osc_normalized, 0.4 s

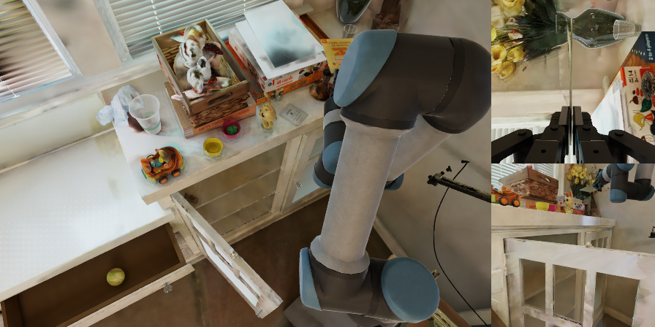R 463 -322 589, 66 -75 -6, -3 6 -100, 3. Camera 158 291 1256, 35 -31 -89, -65 -76 1

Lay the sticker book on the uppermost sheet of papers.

[0.626, 0.014, -0.088, 0.062, 0.103, 0.539, 1.00]
